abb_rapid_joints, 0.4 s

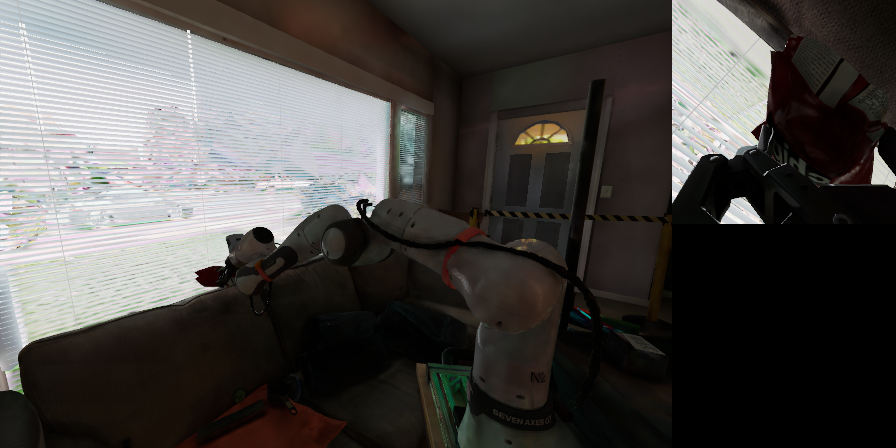R joints -37 74 10 -48 -29 176 -24, 832 -483 514, 70 -41 -58, 3 84 -55, 78. Camera 231 461 894, 15 -97 -17, -99 -15 -1
MoveAbsJ [-36.9,74.3,10.0,-48.2,-28.5,175.7,-24.4], vmax, fine, tool0;
g_MoveTo 78.4;

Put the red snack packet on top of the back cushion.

MoveAbsJ [-36.7,73.8,9.6,-49.2,-28.3,176.1,-24.2], vmax, fine, tool0;
g_MoveTo 78.1;
